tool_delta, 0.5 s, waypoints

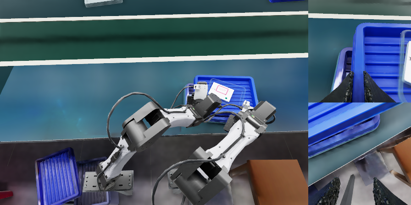R 341 714 289, 21 91 36, 87 -1 -50, 44. L 207 745 486, 11 43 90, 99 -7 -9, 14. Camera 846, 0 86 50, 100 1 0

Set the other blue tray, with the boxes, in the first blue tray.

R500500500500500500501 L482473512501501500486
